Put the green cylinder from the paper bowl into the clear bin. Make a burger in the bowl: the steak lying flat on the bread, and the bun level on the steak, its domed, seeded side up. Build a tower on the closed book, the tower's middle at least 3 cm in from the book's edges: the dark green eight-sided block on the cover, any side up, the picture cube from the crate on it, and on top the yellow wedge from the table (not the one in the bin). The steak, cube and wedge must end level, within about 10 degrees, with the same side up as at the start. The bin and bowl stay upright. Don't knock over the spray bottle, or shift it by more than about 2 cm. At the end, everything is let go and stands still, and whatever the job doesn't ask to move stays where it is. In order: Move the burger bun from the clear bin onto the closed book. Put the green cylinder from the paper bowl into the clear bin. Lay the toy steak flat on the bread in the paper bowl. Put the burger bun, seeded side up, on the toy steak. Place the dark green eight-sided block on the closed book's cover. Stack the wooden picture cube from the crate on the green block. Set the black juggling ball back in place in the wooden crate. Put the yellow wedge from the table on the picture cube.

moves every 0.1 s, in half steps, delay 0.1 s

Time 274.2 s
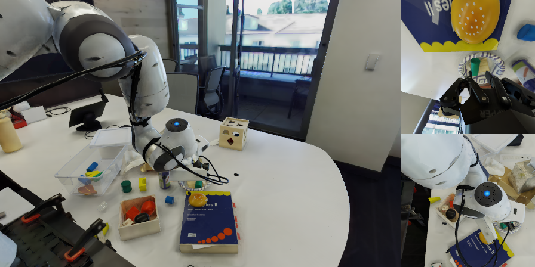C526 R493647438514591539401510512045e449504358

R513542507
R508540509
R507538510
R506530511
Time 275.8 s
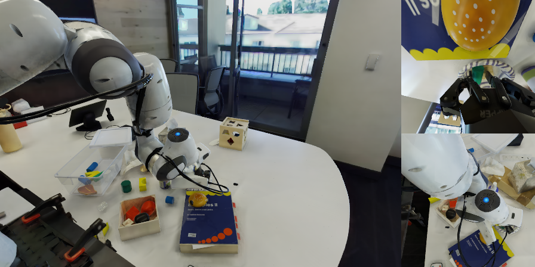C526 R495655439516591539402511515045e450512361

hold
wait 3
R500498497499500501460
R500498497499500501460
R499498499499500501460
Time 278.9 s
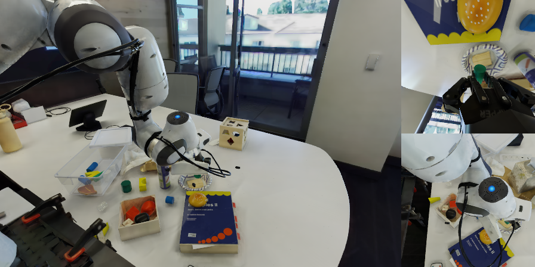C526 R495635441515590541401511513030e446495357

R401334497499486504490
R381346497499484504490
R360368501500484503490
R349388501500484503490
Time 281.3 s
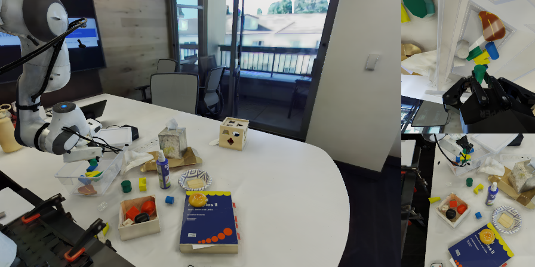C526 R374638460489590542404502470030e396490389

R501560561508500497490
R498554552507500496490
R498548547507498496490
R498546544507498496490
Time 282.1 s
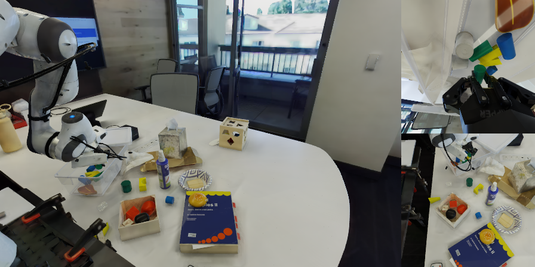C526 R374648468489589544404502472030e395502394

R501514518504498496490
R501516516504498496490
R501514513
R501512510
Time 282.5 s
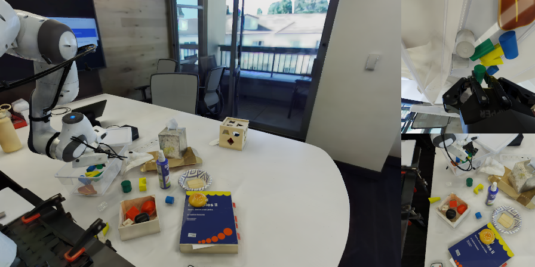C526 R374649469490589544404503472030e395503395

R501506507
R503500506
R503496503503500500514
R503496500501500499508
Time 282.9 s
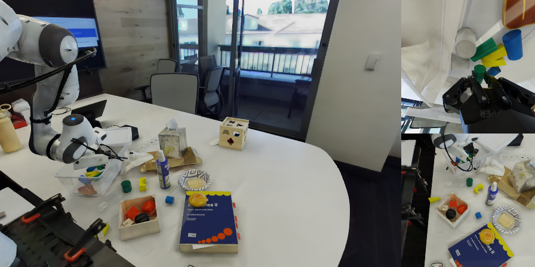C526 R374651471490589545404504471030e394505396

R501496499500500500508
R500496497
R500498497
R500498497
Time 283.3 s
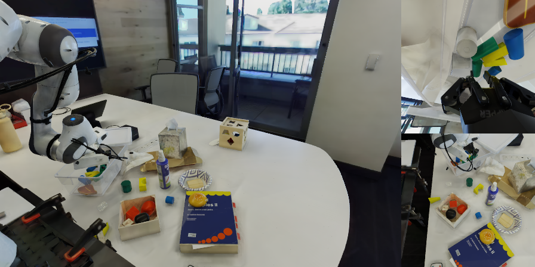C526 R374650471491589546404505471038e394505396

R500498497
R500498497
R500498497
R500498497
R500498497
R500498497
R500498497
R500498497
R500498497
R500498497
R500498497
R500498497
R500498497
R500498497
R500498497
R500496497
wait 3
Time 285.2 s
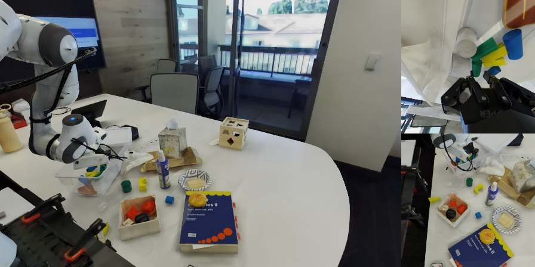C526 R374650470491589545404505471038e394504395

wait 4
R500488492
R501474482
R503446463
R504424451
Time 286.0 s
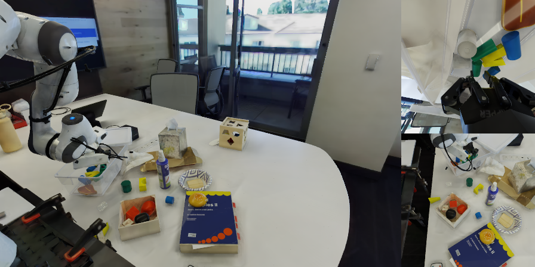C526 R374649469491589545404505471038e394502394

R503406438493498499505
R503396429484494496505
R495414426469490494512
R488432428456486490508
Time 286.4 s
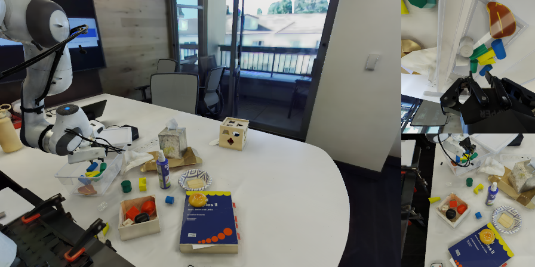C526 R375637460490592538405503468045e392488388

R483454435452482486515
R476470445451480484509
R472484449451480484516
R476496456451482484509
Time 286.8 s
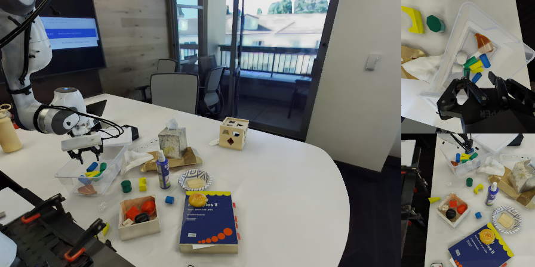C526 R373632448494599510409498458062e382476381

R479502465455482486509
R485508470458482486500
R490512482468486487500
R496516493477490489500
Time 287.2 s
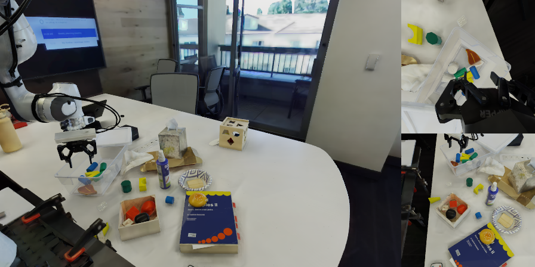C526 R369631438499599485413491451071e374473379

R500518508490494490500
R501520518496496493500
R501520524499498493500
R500518525500498494500
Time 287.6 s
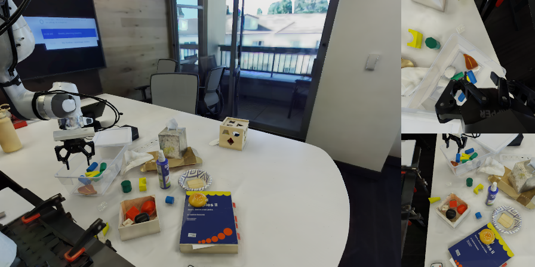C526 R369631436500598480414490450071e372474379

R500516525501498493500
R500516525503498494500
R498514521
R499512516
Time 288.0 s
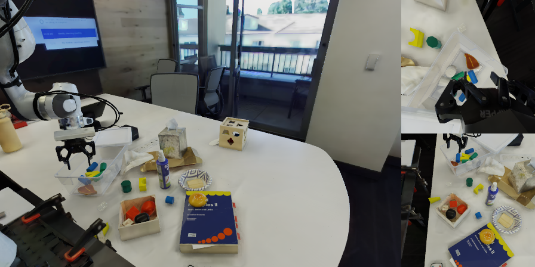C526 R369632438502598481414492449071e371475380

R500508511
R501502504
hold
hold
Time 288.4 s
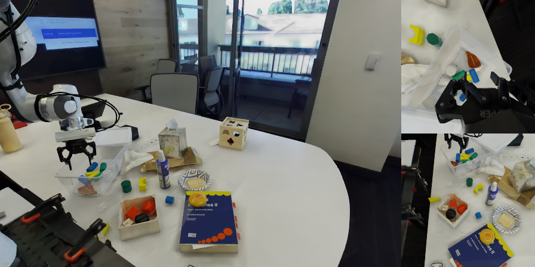C526 R369634440503598481414493449071e371477381

R499496499
R499496499
R499496499
R499496499
R499496499
R499496499
R499496499
R500508492504502501500
R500520486508504500500
R502538479513506501500
R502554473517508503500
R499574476514506503500
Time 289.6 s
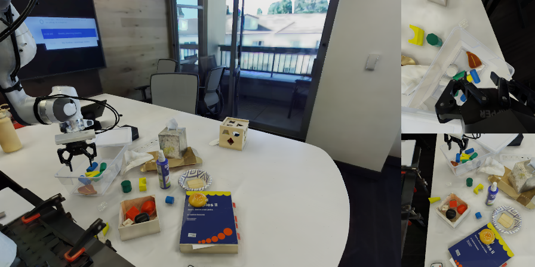C526 R370637438504599486413496450071e370478382

R499590482508506503500
R499590490504506504500
R497584497501506504500
R497572506501504504500
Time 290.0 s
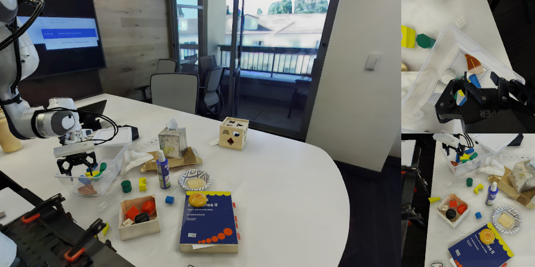C526 R370646435504599488413498450071e370482385

R497560511501504504500
R496554513501504504500
R496550513503504506500
R497548511503504506500
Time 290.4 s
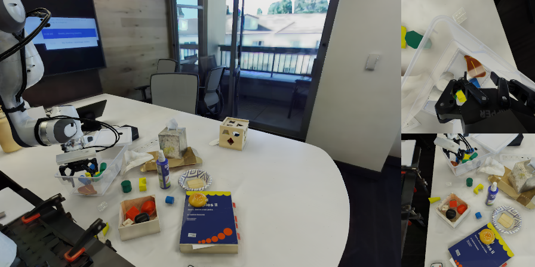C526 R370653435504599488413497450071e370488389

R497546508503504506500
R499538507501504504500
R499530507
R496524507
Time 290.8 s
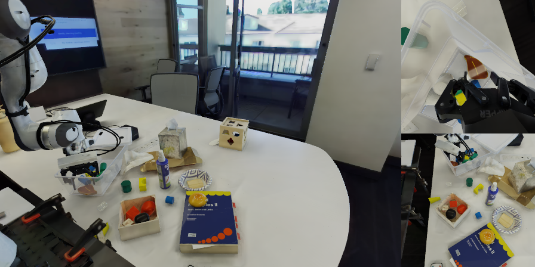C526 R370656435503599488413497451071e370491390

R496520507
R497518506
R499516504
R501512504
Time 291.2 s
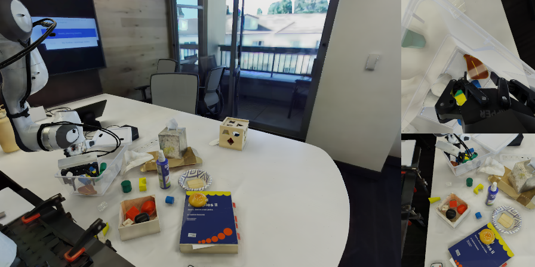C526 R369658435502599488412497453071e370493391

R500506503
hold
hold
hold
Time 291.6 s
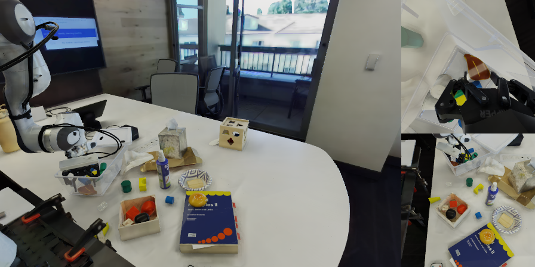C526 R369659436501599489412496452071e371494392

hold
R501496499
R501496499
R501496499
R501496499
R501496499
R501496499
R501498499501500499460
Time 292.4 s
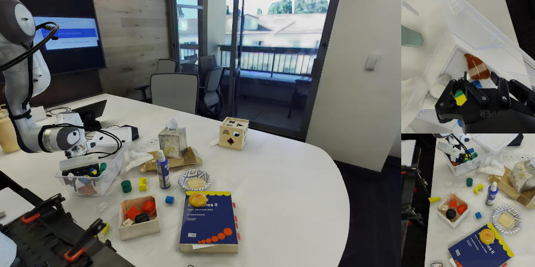C526 R369659436501599489412496452071e371494392

R501498499501500499460
R500498497500500500460
R501500496500500500460
R501500496500500500460
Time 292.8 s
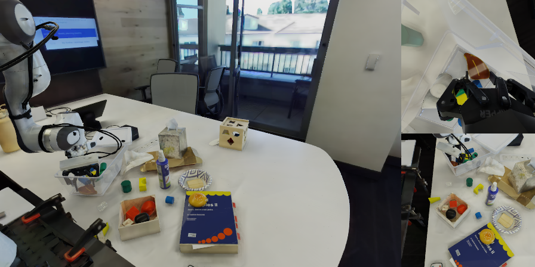C526 R369659436501599489412496452063e371494392

R501500496500500500460
R501498496
R501498496
R501498496
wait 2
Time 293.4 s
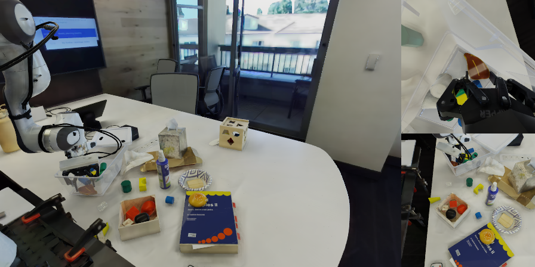C526 R369659436501599489412496452063e371494391

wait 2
R500486497
R500474497
R499458499
R500444500
R500422500
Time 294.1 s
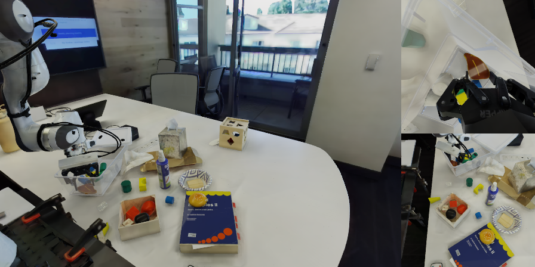C526 R369656436501599490412496452063e371491390

R501404499
R507378496
R513358496
R551350497497496500490
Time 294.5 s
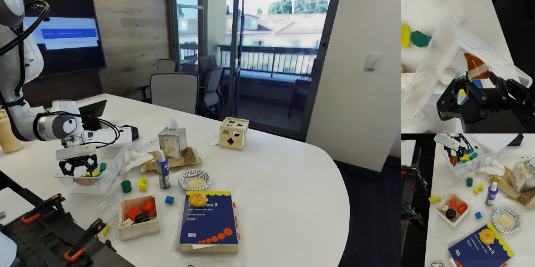C526 R370642437500600491412496453063e373480383

R588352498
R626368499499494501490
R651382499499494504490
R663398502499492504490
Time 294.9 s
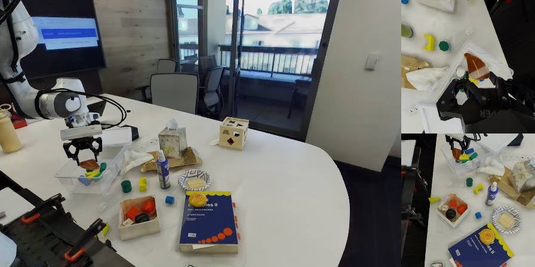C526 R385623438499600492413495452063e380467373

R665406505499492504490
R663416508500490506490
R661420512500490506490
R663428519500490506490
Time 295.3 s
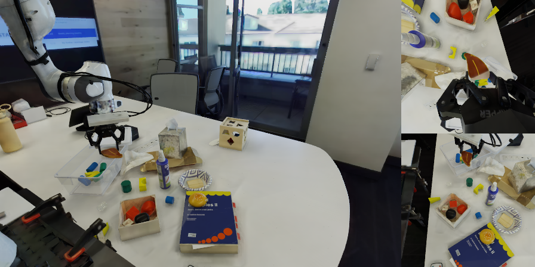C526 R408612438496600493414493449063e390461366

R665432525500490506490
R670446529501490507490
R672456532501490507490
R675476535501490510490
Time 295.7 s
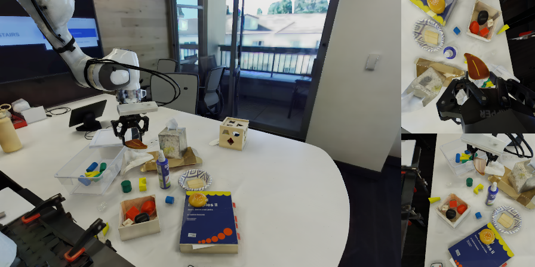C526 R436601438493600496417492445063e400460362

R678498538500492508490
R677534542499492510490
R675564543499492510490
R658604543499492510490
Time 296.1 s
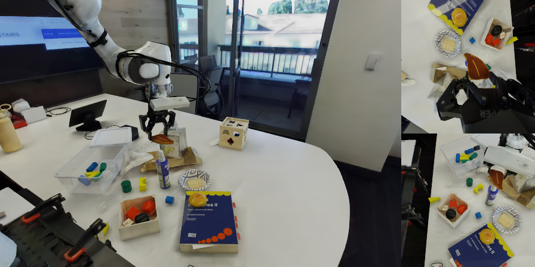C526 R462599439490599498419490442063e410467364

R643634545500492508490
R614662544500492508490
R592678544501492510490
R566678544500494508490
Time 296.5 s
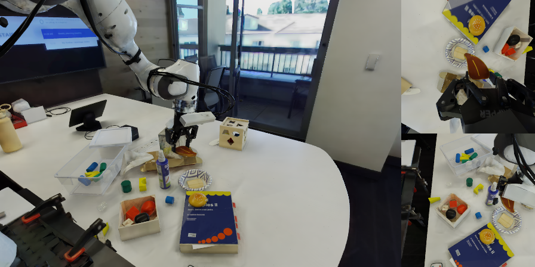C526 R479615440487599498421488439063e422480371

R551672543501494507490
R535646541503496503490
R525622540
R520592537
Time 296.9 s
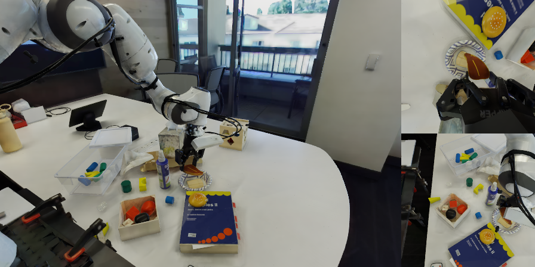C526 R484638441483598496424484438063e430498377

R517570534
R517544531
R517528528
R515518524
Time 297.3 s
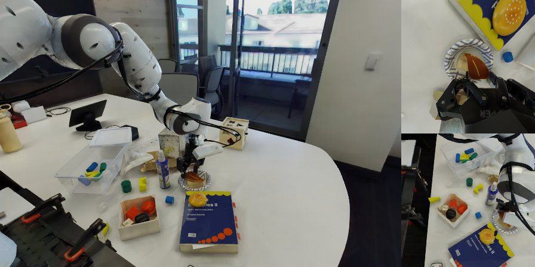C526 R485647442483599497424485437063e432507379

R513516521
R510516521
R508516520
R508514517
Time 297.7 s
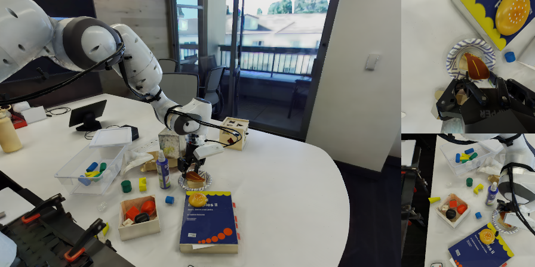C526 R486648444483599497424485437063e433508379

R507510513
R506506509
R501500504
hold
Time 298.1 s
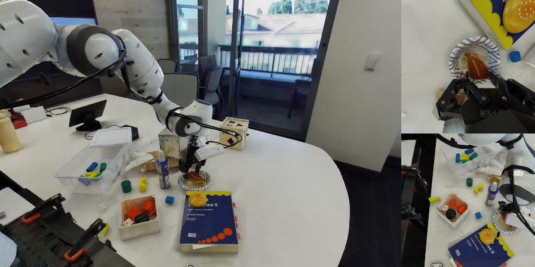C526 R487650445484599498424486437063e433511380

R497496497
R497496497
R496496496
R496496496
R496496496
R496496496
R496496496
R496496496
R497508494
R500520494
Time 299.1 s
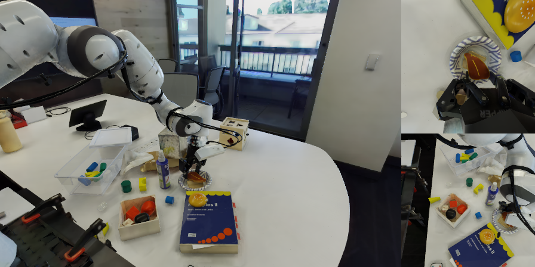C526 R487650446484599498424486437063e433511380

R500528494
R501534496
R503530500
R506522503
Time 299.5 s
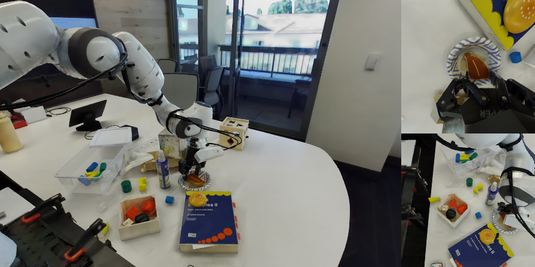C526 R486652444483598497424485437063e434512380

R508514509
R510510510
R510510510
R510510510
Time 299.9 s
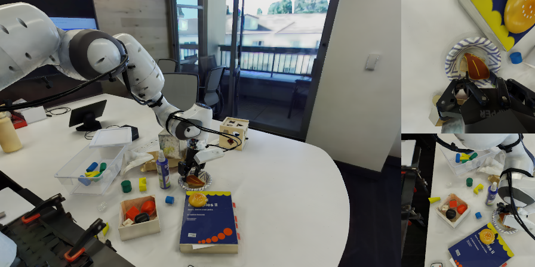C526 R485653444482598497424485437063e434513380

R510510507
R508510506
R506506503
R503504503
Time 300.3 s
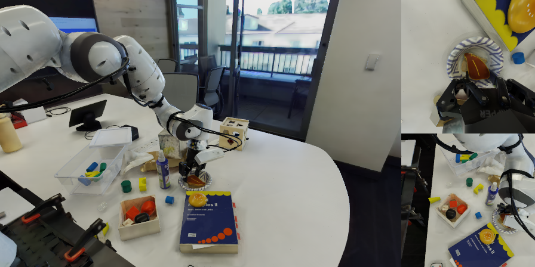C526 R486654444483598498424485437063e434514380

R501502501500500500514
R500500500500500500507
R500500500500500500507
hold
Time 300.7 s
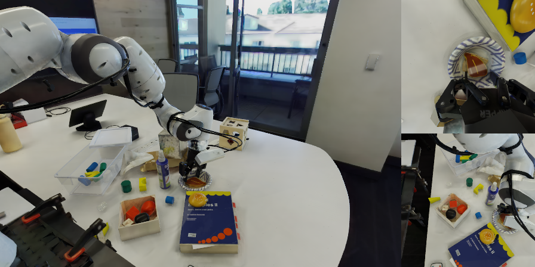C526 R487654445483599498424486437069e434515380

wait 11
R500480500
R500462500
R501428487500498500500
R502400473500496497500
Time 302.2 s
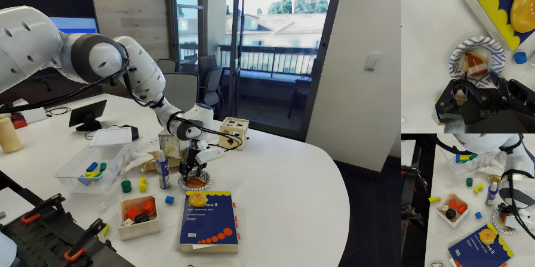C526 R487653446484599499423486437070e434513379

R507390417500490492507
R509390364499482487507
R511416320500478483510
R507438299499478482500
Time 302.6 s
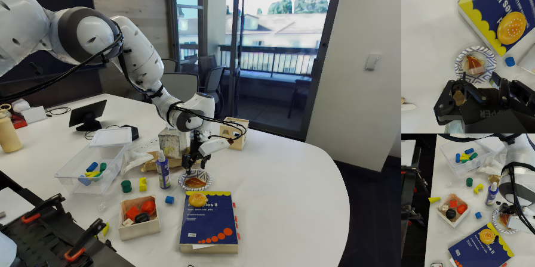C526 R494639437491600500426493433077e434500375

R497456312499480484507
R489466333499484487500
R482472377499488493500
R481474409499490496500
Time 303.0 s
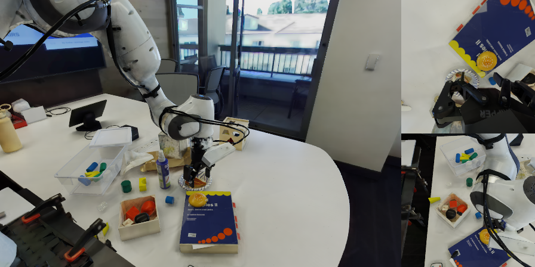C526 R497637413498600500431499428084e434488367

R480476443499492499500
R483478466499494499500
R486482477
R487484482
